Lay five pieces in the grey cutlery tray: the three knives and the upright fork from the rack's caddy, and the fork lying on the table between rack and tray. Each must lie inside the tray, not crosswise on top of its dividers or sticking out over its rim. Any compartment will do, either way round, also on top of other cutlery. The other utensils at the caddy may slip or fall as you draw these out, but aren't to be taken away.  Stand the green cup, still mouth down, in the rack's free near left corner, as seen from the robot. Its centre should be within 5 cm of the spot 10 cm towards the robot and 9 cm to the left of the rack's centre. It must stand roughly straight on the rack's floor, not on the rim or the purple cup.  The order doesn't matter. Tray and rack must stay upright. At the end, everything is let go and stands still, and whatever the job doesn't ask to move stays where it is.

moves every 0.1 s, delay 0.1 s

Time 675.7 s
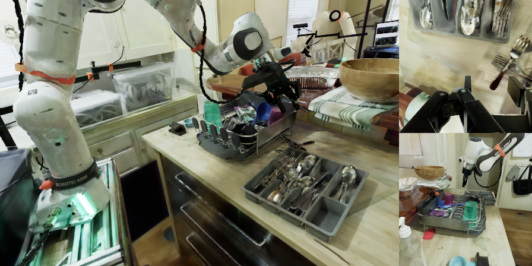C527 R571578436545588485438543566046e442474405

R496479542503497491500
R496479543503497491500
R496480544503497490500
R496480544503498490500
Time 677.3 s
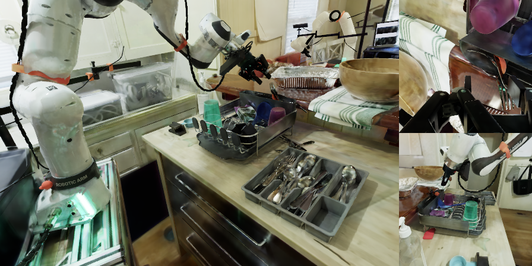C527 R563564488569572494448555565046e434477421

R524517553502497491500
R529521546502497492500
R532522538501497493500
R529519529501497494500
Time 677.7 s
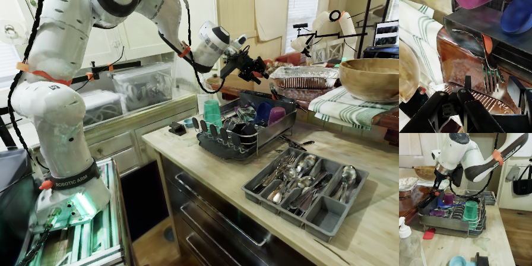C527 R566568499573568495450558565046e437484428

R527518523501497495500
R525516518502497496500
R524515515502497497500
R523514514502497498500
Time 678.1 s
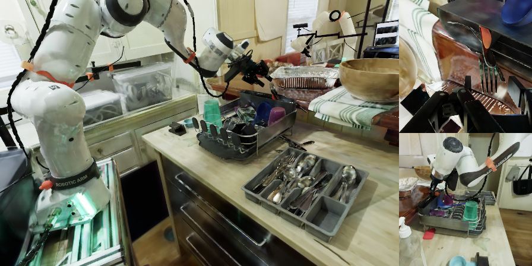C527 R571571502575566495452559564046e440490432

R521514513502497498500
R519514514502497499500
R517515514502497499500
R517515514502497499500
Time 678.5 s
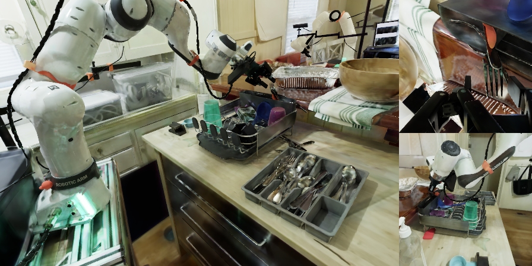C527 R574573502576565494453560564046e442493433

R515515514503497500500
R513513513503497500500
R510512513503496500500
R508511513503496500500
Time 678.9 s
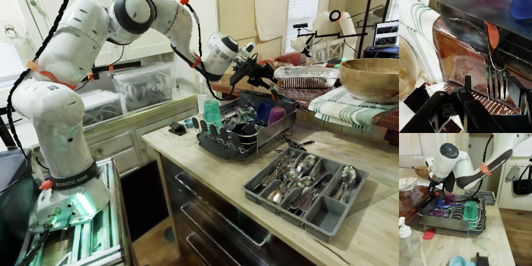C527 R576574502576565494453561564046e443495433

R507510513503497501500
R507510513502497501500
R507510512502497501500
R506510511502497500500
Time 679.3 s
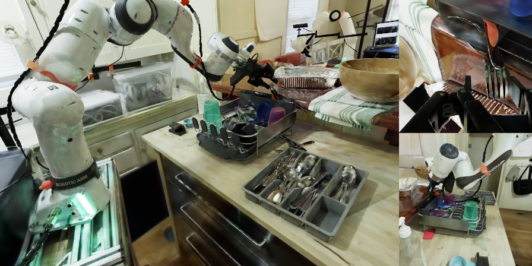C527 R576574504576565496453560565046e444496433

R505509507
R504506503
R502501502
R500496501
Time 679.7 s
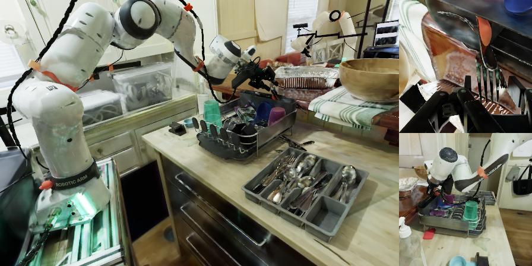C527 R578578505576565498451559565046e445499434

R498494500
R498495499
R497497498
R497499497
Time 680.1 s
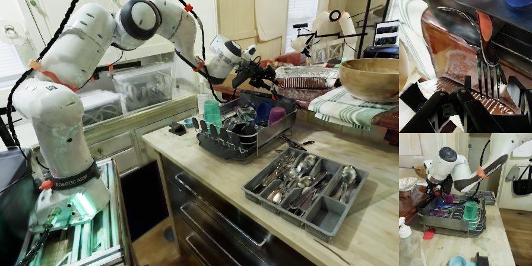C527 R579577506576564499451559564046e446499434

R497499497
R497499497
R497499497
R497499497
R497499497
R497500497
R497501497
R497501498
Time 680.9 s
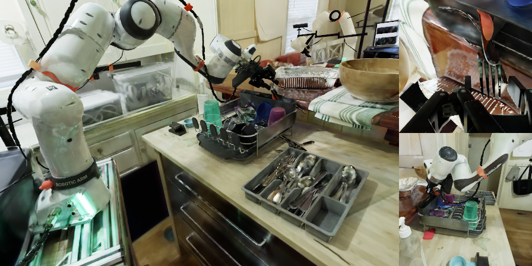C527 R578576506576565499451559565046e445499434

R498501499
hold
hold
hold
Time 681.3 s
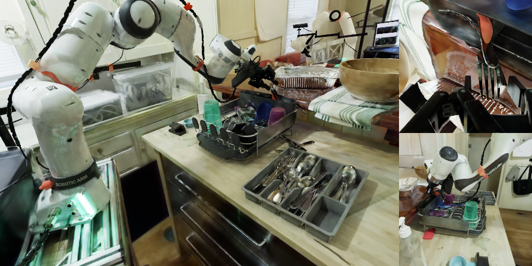C527 R578577505576565499451559564046e445498434

hold
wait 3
R501499500500500500460
R501499500500500500460
R501500500500500500460
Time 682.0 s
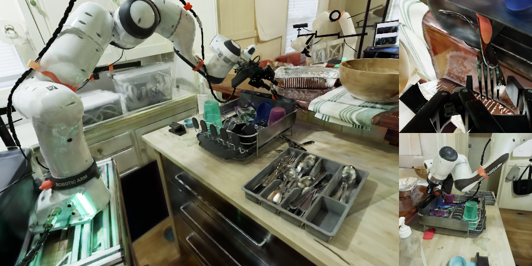C527 R578577505576565498451559564033e445498434

R501500500500500500467
R501501499500500500476
R501501500500500500477
R501501500500500500477
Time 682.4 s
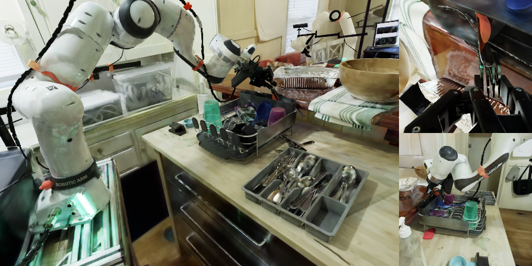C527 R578576505576565498451559564023e445498434

R501501500500500500477
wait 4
R498491506
R495481513
R489463524
R484447534
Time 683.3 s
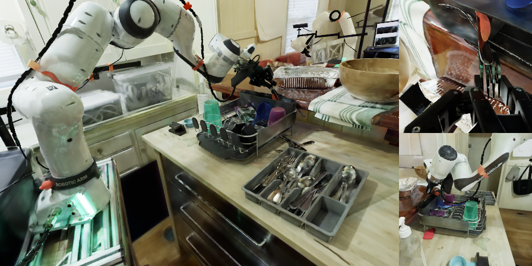C527 R577574507576565498451559564023e444497434

R480435538
R478430538
R477428529
R476429520
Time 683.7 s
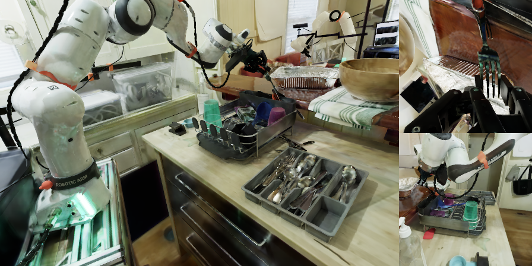C527 R571555518576565498451559564023e440493434

R474431510
R473431504
R479451501
R486472500
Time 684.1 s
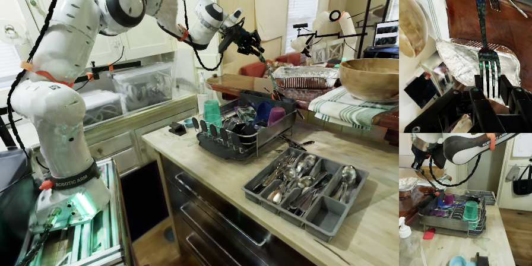C527 R564535520577564498452560564023e436488432

R492491500
R495503501
R496505501
R497502502
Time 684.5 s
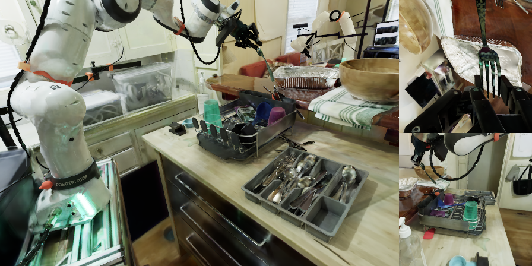C527 R563533519576565497452560564023e435485431

R498498503
R498497503
R499496502
R500497501
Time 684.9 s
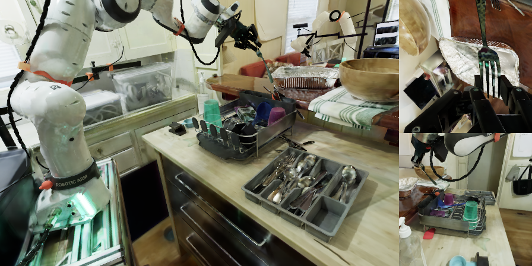C527 R562533520576565498451559564023e434485431

R501497500
hold
hold
hold
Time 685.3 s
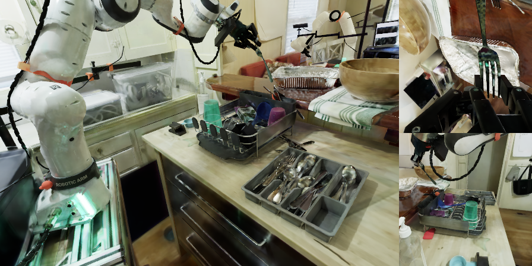C527 R562532520576565498451559564023e434485431

hold
R494502487500500502490
R486504474500501504490
R481504466500502505490
R477503458500502506490
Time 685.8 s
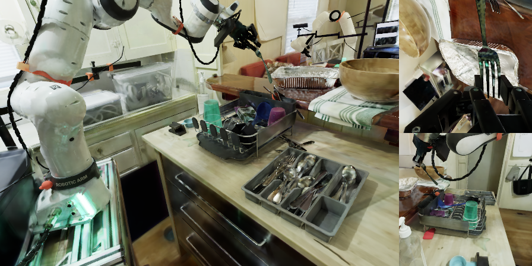C527 R560534516574567497450558564023e433481428

R473503454501502507490
R471504452501502507490
R473506450501502508490
R475508449501502508490
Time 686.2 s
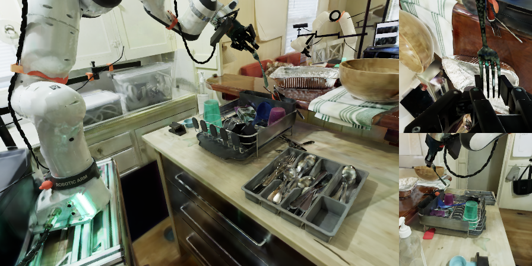C527 R555534504570571495449555565023e428474421

R478509450501502508490
R484510449500502508490
R490511450500501508490
R494511451500501508490
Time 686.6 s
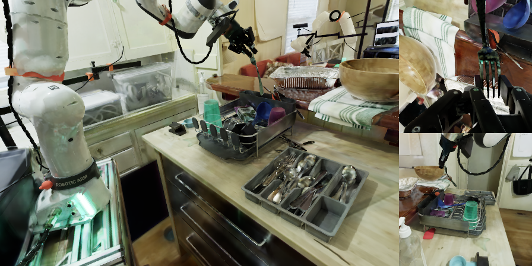C527 R550537489563577492446551567023e424467412

R501511452500501507490
R506511453500501507490
R510511456500501506490
R512512457500501506490
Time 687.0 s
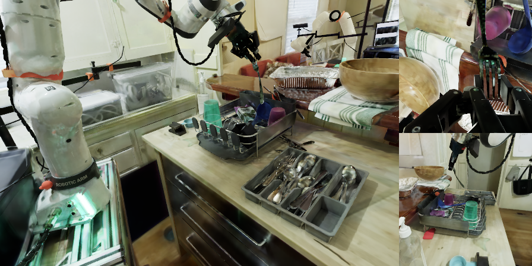C527 R552541474557582491444547568023e423465407

R514512457500501506490
R515511458500501506490
R516511458500502506490
R516510458500502506490
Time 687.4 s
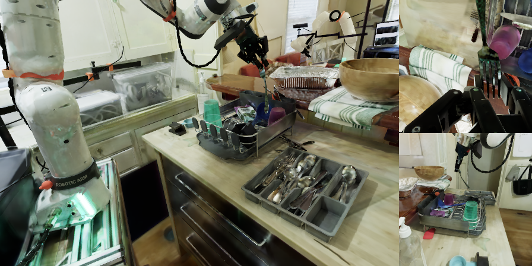C527 R556546460551586489442543570023e425465404

R516511459500501506490
R517512459500501506490
R518513459500501506490
R519514460499502506490
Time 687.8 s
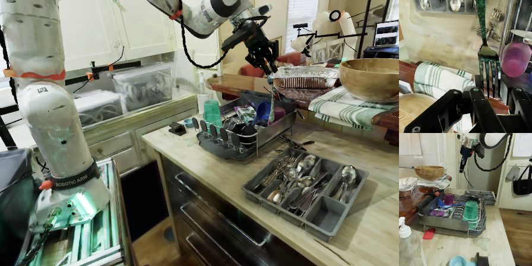C527 R559549447544589489441538571023e427465401

R520516460499502506490
R521517460499502506490
R521517460499502507490
R522517460498502507490
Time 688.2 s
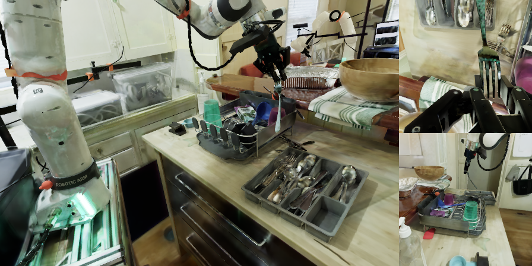C527 R563554434539592489440534572023e430466399

R522517460498502507490
R522518461498502507490
R522519461498503508490
R521520460498503508490
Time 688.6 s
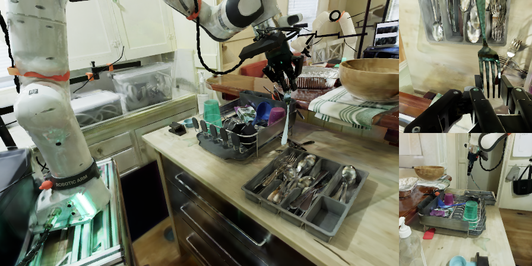C527 R567559421533594488440531574023e434467398

R521521461498503508490
R520523461498502508490
R520525461498502508490
R519526462498502508490
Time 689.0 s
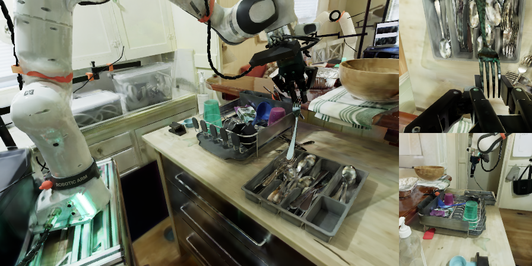C527 R570566408526596487439527575023e440471397

R518527462498502508490
R518528463498503508490
R517528464498503508490
R516534469498502507490
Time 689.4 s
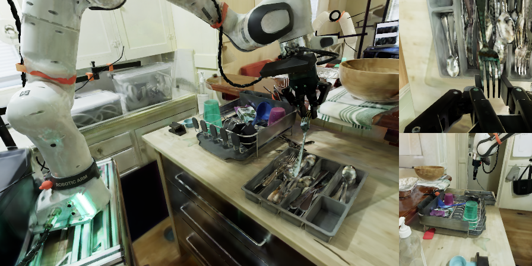C527 R572574397519597485440523576023e446475395

R515539474499501506490
R513537482499501505490
R514540491499501504490
R517543499
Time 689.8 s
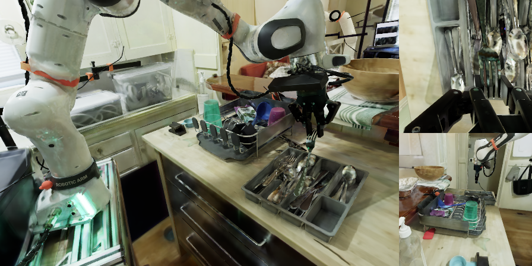C527 R573584389513598484439520577023e452480395

R518539503
R525540507
R531541509
R534542510
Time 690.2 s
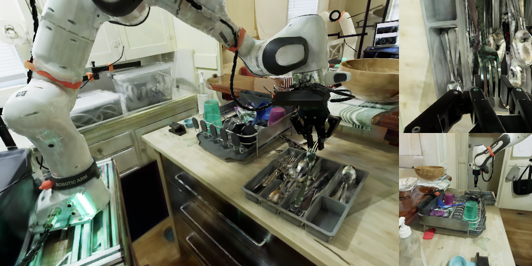C527 R576594390512598483438521576023e457486396

R534543510
R532542509
R528539507
R525534506
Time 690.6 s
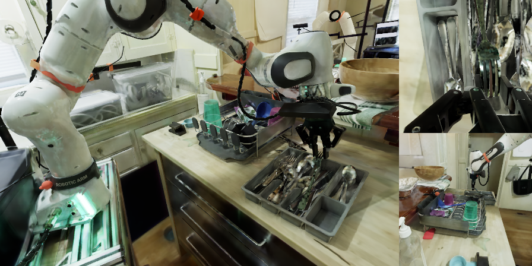C527 R582604392512598483438521576023e463494397

R521525505
R519520504
R517518504
R516516504
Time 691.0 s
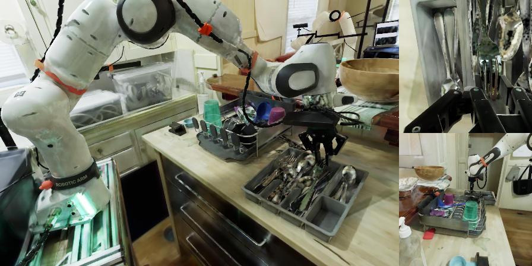C527 R584609392512598483438521575023e466499397

R514514504
R514514503
R514515503
R514516503
